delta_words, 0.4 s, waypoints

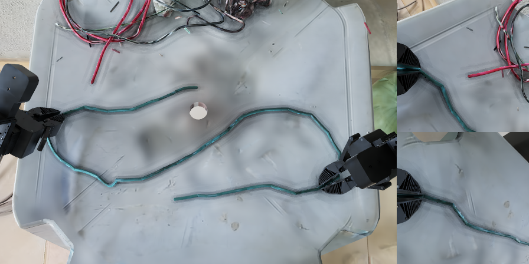R 248 849 110, -45 86 -25, -48 0 88, 5. L -270 848 233, 29 87 41, 82 0 -57, 5. Camera 867, 1 97 24, 100 -1 0

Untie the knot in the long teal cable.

R right 16 up 4 away 37 ccw 10 close 5 L right 0 tipaway 0 close 5
